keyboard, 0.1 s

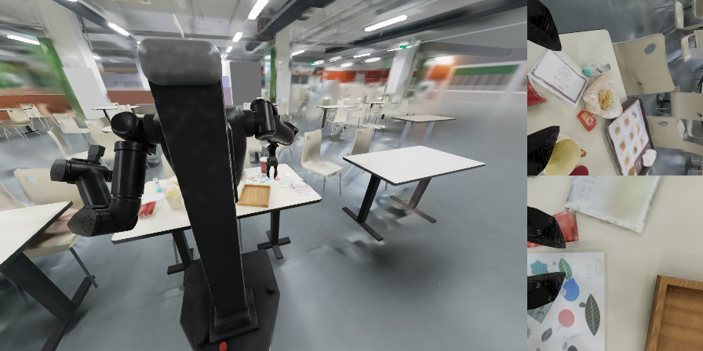R 65 689 1184, 0 100 0, -100 0 -4, 31. L -717 466 788, 10 58 81, 99 2 -14, 92. Camera 708, 0 49 87, 100 0 0

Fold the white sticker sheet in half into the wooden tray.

R> f1 x1
